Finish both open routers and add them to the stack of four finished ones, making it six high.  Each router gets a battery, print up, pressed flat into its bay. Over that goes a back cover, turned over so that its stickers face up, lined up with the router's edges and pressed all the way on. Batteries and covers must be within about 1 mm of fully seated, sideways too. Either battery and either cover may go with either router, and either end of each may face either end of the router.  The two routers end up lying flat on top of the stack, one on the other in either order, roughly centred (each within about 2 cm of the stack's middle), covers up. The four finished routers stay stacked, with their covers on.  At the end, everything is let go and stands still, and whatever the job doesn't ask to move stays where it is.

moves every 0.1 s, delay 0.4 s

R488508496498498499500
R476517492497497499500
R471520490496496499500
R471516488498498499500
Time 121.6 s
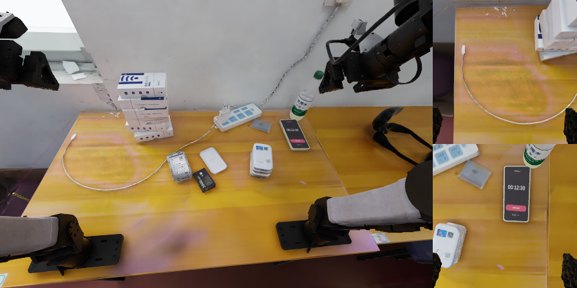C551 R583559351499589545600498506094 L407556336496587549600501506094

R473514489500499498500
R470517489499499498500
R480510493
R481510494500502499500
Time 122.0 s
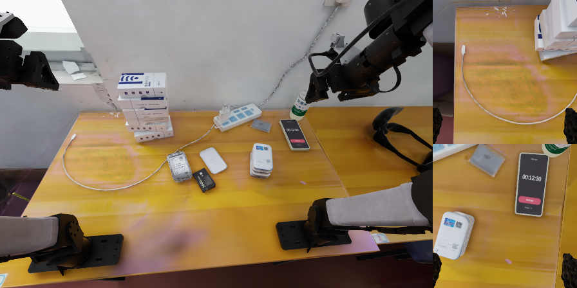C551 R575566349496593538599498514094 L407556336496587549600501506094

R478513493500502498500
R470519489498499498500
R479512492
R481511494500502499476
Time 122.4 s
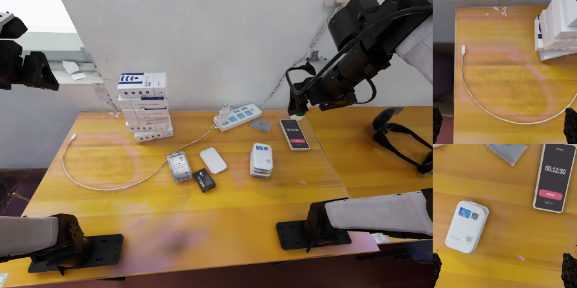C551 R565573345496594534598497519094 L407556336496587549600501506094

R478514493500502499476
R470521490498499498487
R479515493
R479516496498502498500
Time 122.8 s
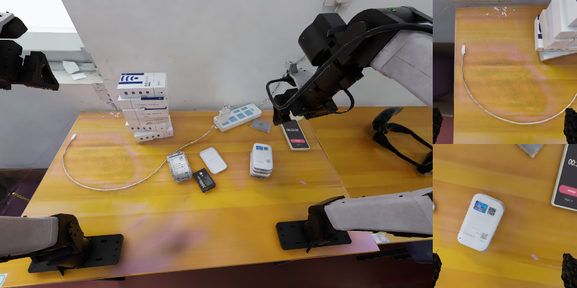C551 R556579342497595530597496524089 L407556336496587549600501506094

R476519495498501498500
R469525491496499498500
R479519494497501498500
R479517495497501498500
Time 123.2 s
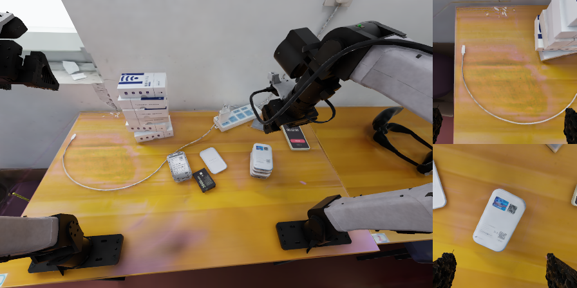C551 R547584338496596527596496528071 L407556336496587549600501506094

R475518494497500498500
R469524490496498498500
R478519492497500498500
R478519492497501498500
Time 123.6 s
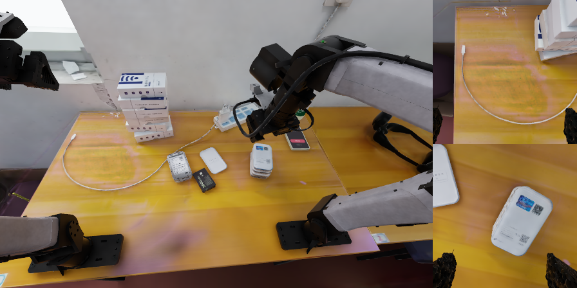C551 R539591336497597523595495532071 L407556336496587549600501506094

R474519492497500498500
R468525489495498498500
R477519492496499498500
R476517492496500499500
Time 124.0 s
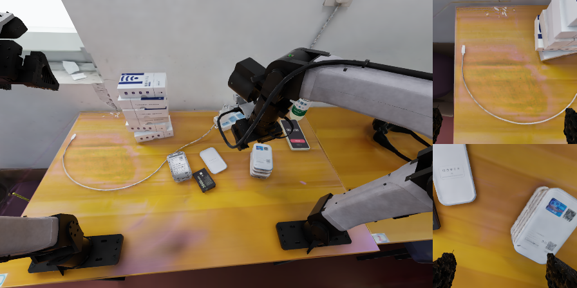C551 R530597333498598519593495536071 L407556336496587549600501506094

R472517490496499500500
R464522487494497499500
R471514491496498501500
R469512492496499502500
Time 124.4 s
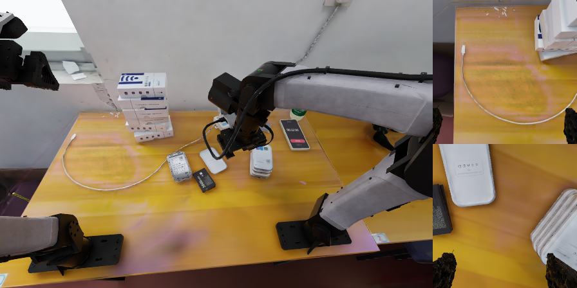C551 R522604331500599515592494539071 L407556336496587549600501506094

R469511491496499502500
R465515489495498501500
R470515489495498500500
R476512491495498500500
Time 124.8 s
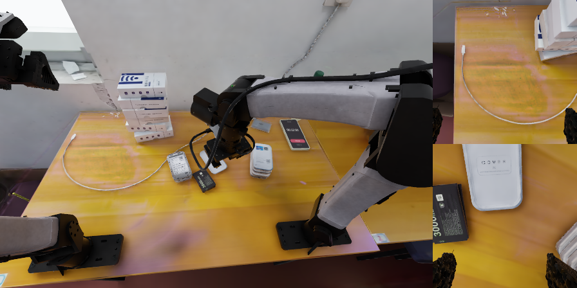C551 R514612328502599511590493544071 L407556336496587549600501506094

R481509493496498500500
R484509494496498500500
R486508494496498500500
R488506494496499500500
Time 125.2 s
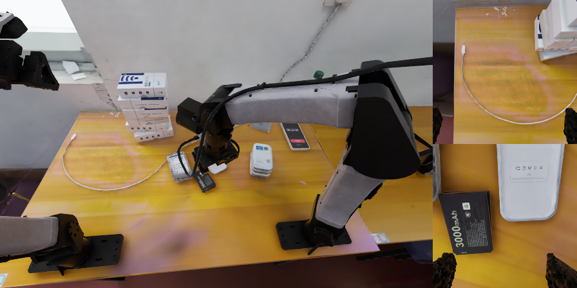C551 R505617325502600507588495547071 L407556336496587549600501506094

R488505494496498500500
R489504494496498500500
R489505494496498500500
R490505494496498500500
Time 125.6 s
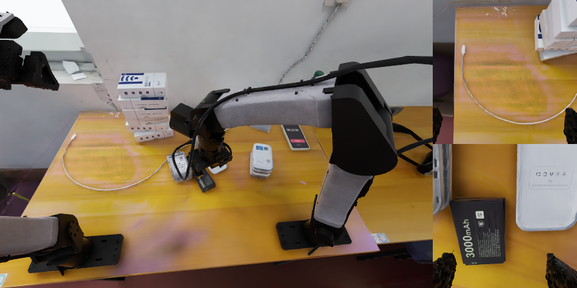C551 R502621324503600505587495549071 L407556336496587549600501506094

R492503494497498500500
R494501495497498500500
R495499496
R495499496
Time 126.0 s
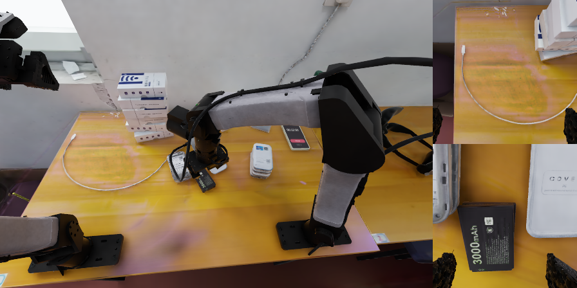C551 R500623324503600503587496549071 L407556336496587549600501506094

R496499496
R496499496
R498499496
R501500496
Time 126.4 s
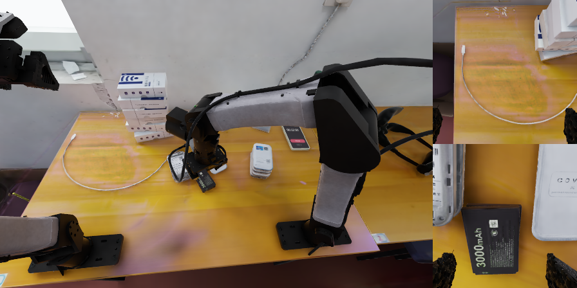C551 R499624324502600502587497550071 L407556336496587549600501506094

R503500496
R505500497
R504500498
R503500499
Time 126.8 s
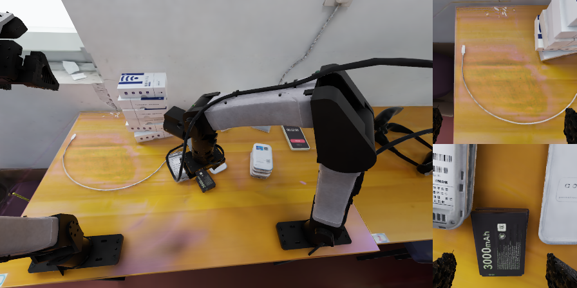C551 R497624324501600502586499550071 L407556336496587549600501506094

hold
hold
hold
hold
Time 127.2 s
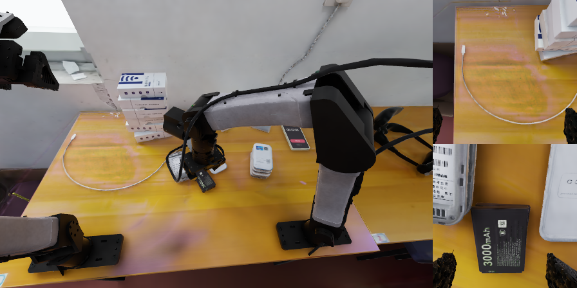C551 R497624323502600500586498551071 L407556336496587549600501506094

R500506499501499500500
R501510497
R501514496501498501500
R502517496501497501500
R501516498501498502500
R498513500501498502500
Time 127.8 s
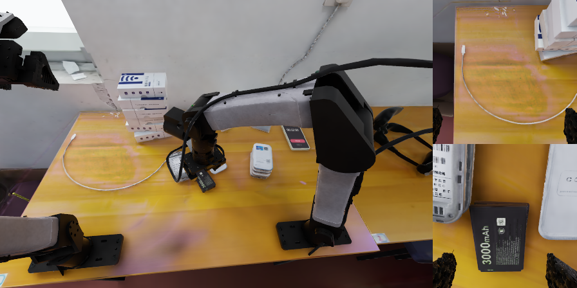C551 R498624322502600500586498551071 L407556336496587549600501506094

R497511501
R498511501
R499512500
R500512500
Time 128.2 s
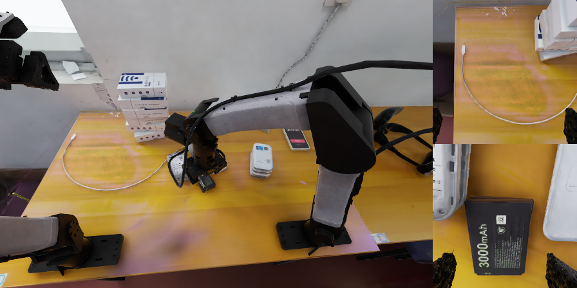C551 R499627321503600500585497553071 L407556336496587549600501506094

R500512500
R500510500
R500508500
R500507500
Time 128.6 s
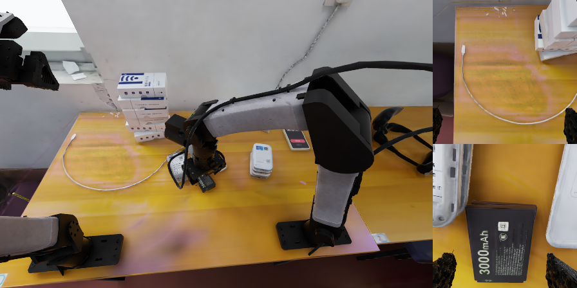C551 R498628321503600500584498554071 L407556336496587549600501506094

R500507500
R500505500
R499503500
hold
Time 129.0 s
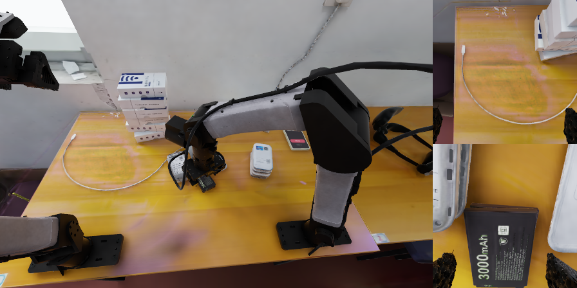C551 R498629321503600500584498554071 L407556336496587549600501506094

hold
hold
hold
hold
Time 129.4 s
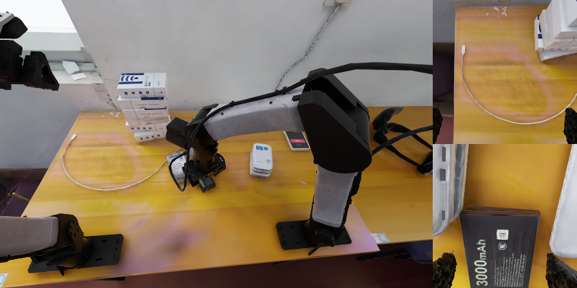C551 R498631321502600501584498554071 L407556336496587549600501506094

R500500500500500500470
R501500500500500500470
R501500500500500500485
R500500500500500500493
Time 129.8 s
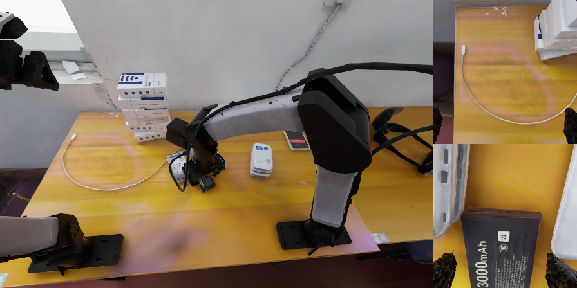C551 R498631321501600501584498554071 L407556336496587549600501506094

R500500500500500500493
R500500500500500500493
R500485500
R500470500500500500504
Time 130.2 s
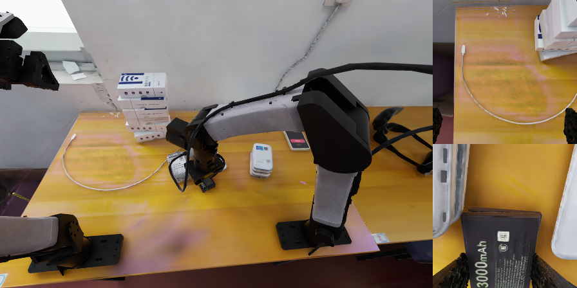C551 R498631321501600501584498554048 L407556336496587549600501506094

R500459500500500500490
R499451501
R487441507501504502504
R477433513501508501500
R468444519501510500500
R471470518499511497500
R480494515496511492500
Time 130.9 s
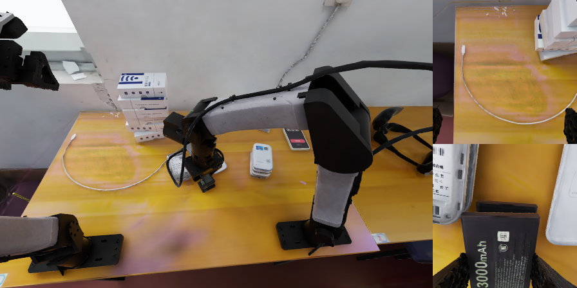C551 R497625321503600500584498554048 L407556336496587549600501506094

R493500508496510491500
R489501511498509494500
R488501512499509496500
R482504515499509497500
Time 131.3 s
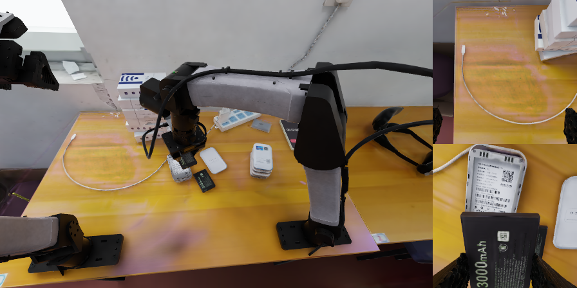C551 R482609329496600503587502550048 L407556336496587549600501506094

R489504511499508497500
R501507505499507496500
R509507501499507496500
R509506501500507497500
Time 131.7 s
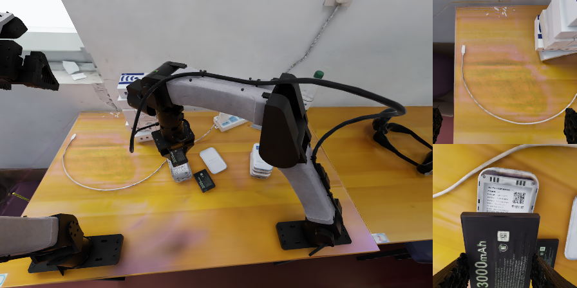C551 R475612332499600501589500545048 L407556336496587549600501506094

R508507502500506499500
R504504504502505501500
R501500505502505503500
R498494506503505504500
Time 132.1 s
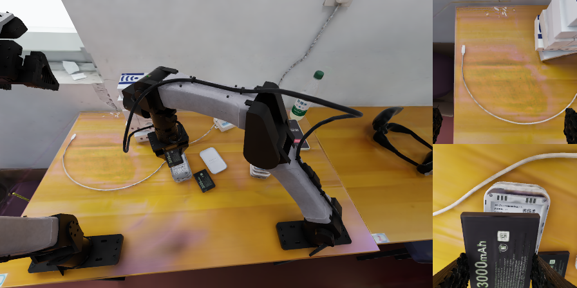C551 R473616333503600499591498542048 L407556336496587549600501506094

R498491507504505505500
R499490506504505505500
R499488506503505505500
R498484506504504505500
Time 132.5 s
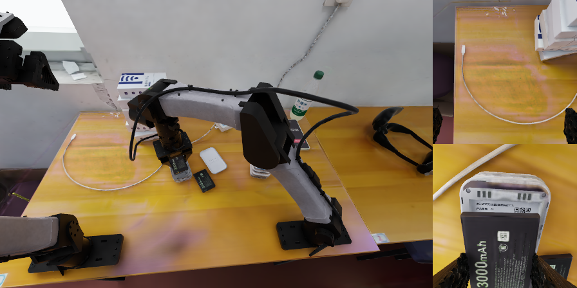C551 R476623332507600497591495541048 L407556336496587549600501506094

R498484506503504504490
R498483506503504504504
R499483507503504504500
R498483506503504504500
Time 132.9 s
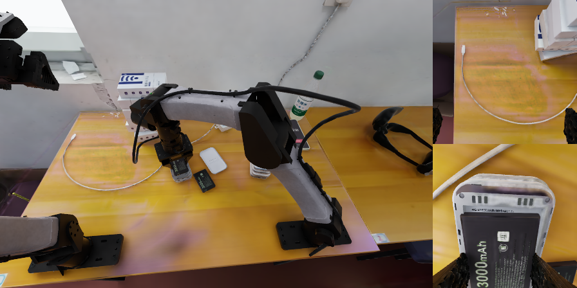C551 R476626332507600497591495541048 L407556336496587549600501506094

R498483506503504504500
R498484505503503504500
R499486504502502503500
R500491503
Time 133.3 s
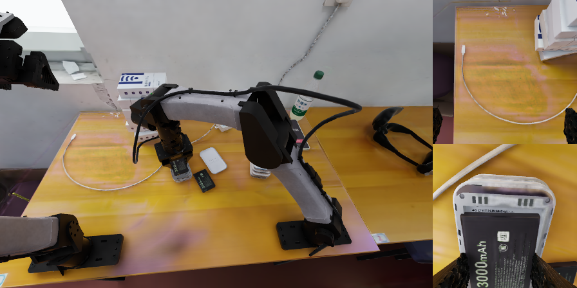C551 R476626332506600498591495540048 L407556336496587549600501506094

R501498503
R502502502
R502502502
R501502502
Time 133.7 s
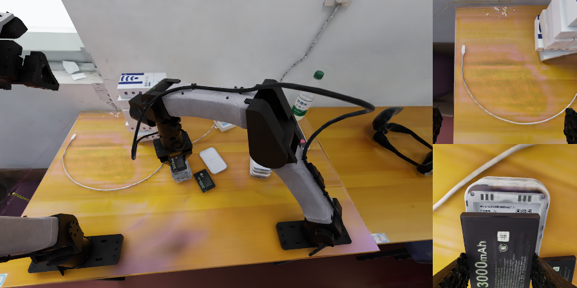C551 R475622332502600499592498538048 L407556336496587549600501506094

R501502501
R501502501
hold
hold
hold
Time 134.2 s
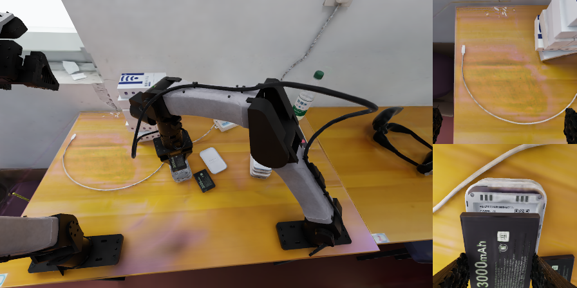C551 R475621333502600500593498538048 L407556336496587549600501506094

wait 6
R501505500
R502508500
R502511499500501500490
R502511499
R502512499500501500504
R499510501
R498509501
R498509501
R499507500
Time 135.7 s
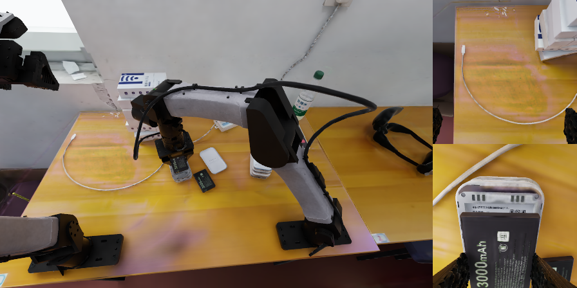C551 R477623333504600499593497537048 L407556336496587549600501506094

R500507500
R500506500
R499505500
R499505500
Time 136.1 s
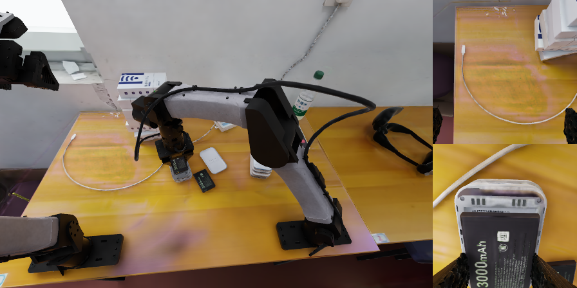C551 R476624333503600499593497537048 L407556336496587549600501506094

R500504500
R500502500
hold
hold
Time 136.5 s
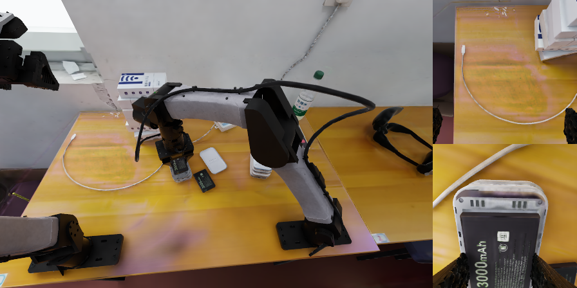C551 R476625333503600499593497537048 L407556336496587549600501506094

hold
R500498500
R500498499
R500498499
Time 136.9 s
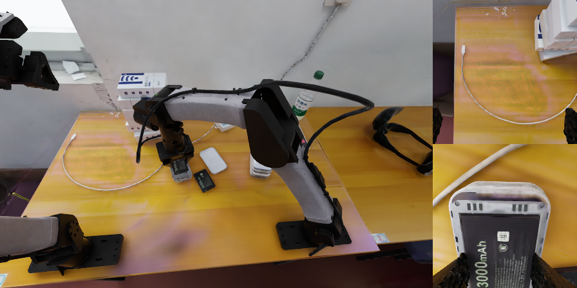C551 R476626333503600500593498537048 L407556336496587549600501506094

hold
R500498500500500500490
R500498500500500500504
R500498500500500500514
R500498500500500500512
R500498499500500500508
hold
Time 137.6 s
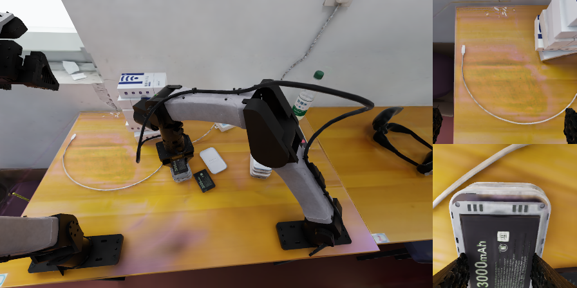C551 R476626333503600500593498537048 L407556336496587549600501506094

hold
hold
R500483500
R500468500
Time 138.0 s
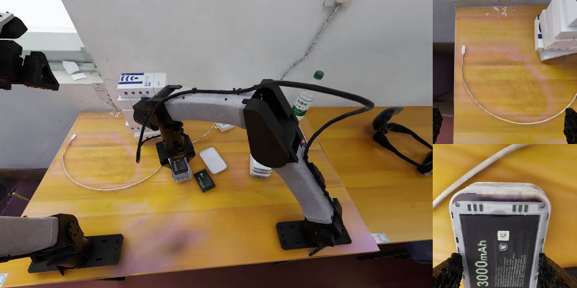C551 R476626333503600500593498537059 L407556336496587549600501506094

R500466500500500501500
R502474499501500501500
R507490497
R506498498
R504507499499500499468
R504513499499500499468
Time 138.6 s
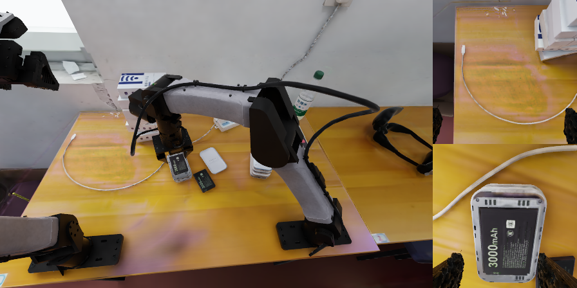C551 R475619334500600501593500536059 L407556336496587549600501506094

R503516499500500499483
R499515501
R496512503
R495510503501500503500
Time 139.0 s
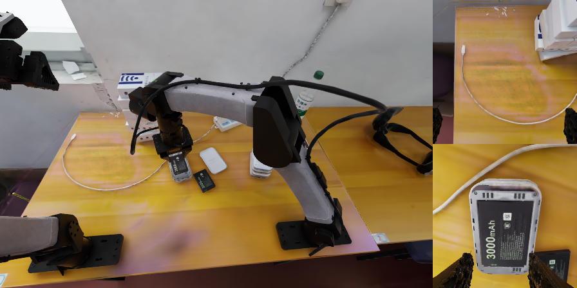C551 R476619333501600500593499536037 L407556336496587549600501506094

R495509503
R496510502
R496511502
R497510502
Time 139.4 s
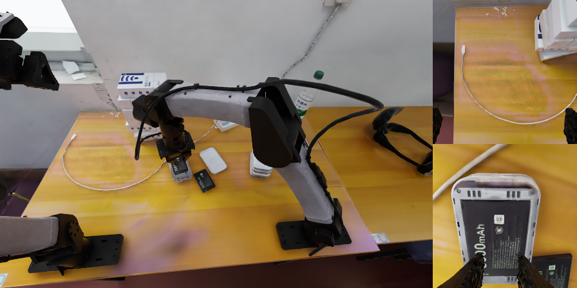C551 R477623332503600499593497536028 L407556336496587549600501506094

R496507502
R497505502
R497505502
R497505502
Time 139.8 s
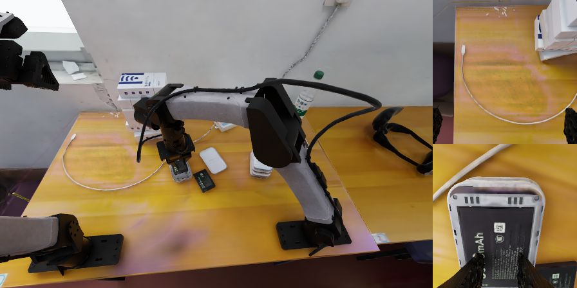C551 R477625332503600500593498536028 L407556336496587549600501506094

R497504502
R497505502
R497505502
R498504501
R498504501
R498504501
R498504501
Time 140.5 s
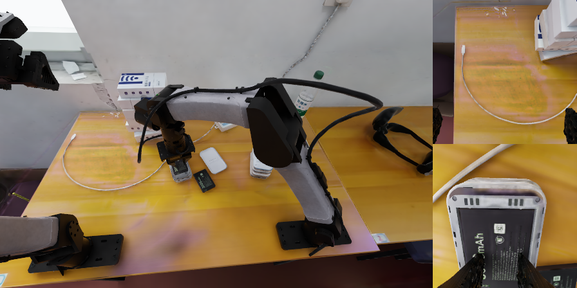C551 R477626332502600500593498536028 L407556336496587549600501506094

R499504500
R499504500
R499504500
R499504500
R499504500
R499504500
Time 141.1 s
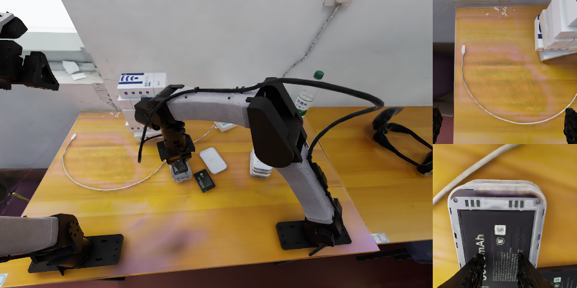C551 R477626333501600500593499536028 L407556336496587549600501506094

R500504499
R500488499
R500472499
R500466499
R503463498
R524479498498497495540
R542493500497495493540
R554499503497492493527
R538487504500492498507
R528480508502491503500
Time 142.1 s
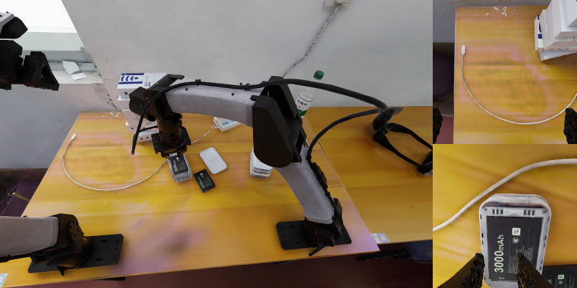C551 R473619335496600503593503536037 L407556336496587549600501506094

R528483508503489503500
R534488507502489502500
R530487509502490502500
R521487508503491503500
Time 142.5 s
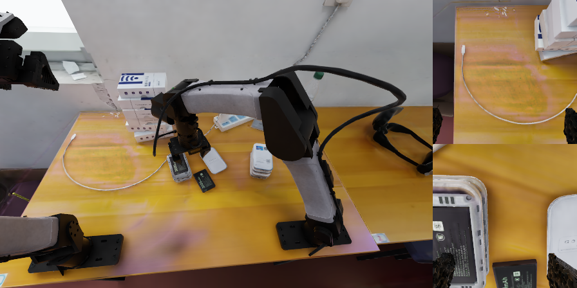C551 R487625337504600498592497538073 L407556336496587549600501506094

R514487505503491503500
R512488502502491502500
R511487502502493502500
R510486502502494502500
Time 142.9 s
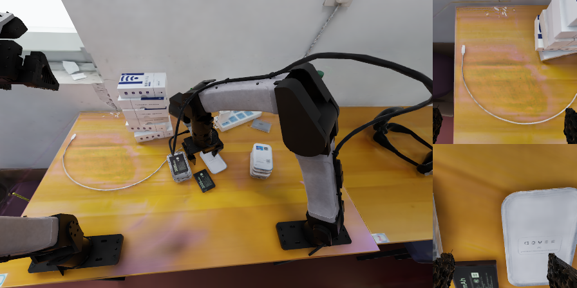C551 R498627339504600498590497544073 L407556336496587549600501506094

R509485501502495501500
R507484500502495501500
R508484500502495501500
R510485500502495501500
